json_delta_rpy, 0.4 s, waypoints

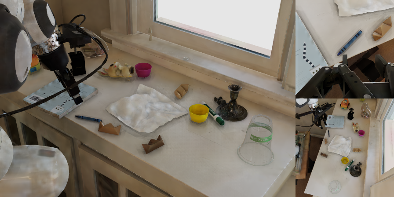R 380 78 95, 19 -26 -95, -62 -78 9, 50. Camera -409 -484 696, 77 33 -54, 40 -92 0

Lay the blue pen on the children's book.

{"arm": {"position": {"x": 22.5, "y": -6.1, "z": -1.4}, "rotation": {"roll": 12.9, "pitch": 8.1, "yaw": -38.0}}}
